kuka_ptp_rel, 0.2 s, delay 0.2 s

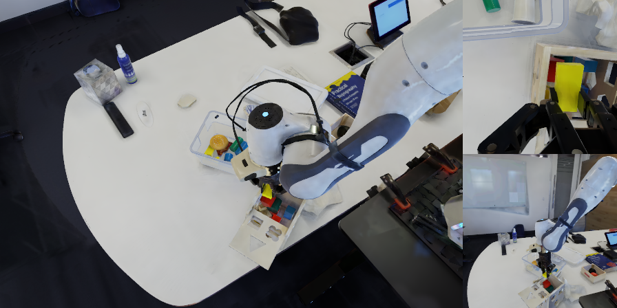R joints 49 32 -2 -119 1 145 -77, 378 401 173, -7 -9 -99, -85 -52 10, 29. Camera 122 690 968, 45 -28 -85, -55 -84 -1

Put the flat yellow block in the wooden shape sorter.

PTP_REL {A1 0.71, A2 -0.73, A3 0.16, A4 -1.13, A5 0.31, A6 0.07, A7 1.18}
GRIP(0.0)
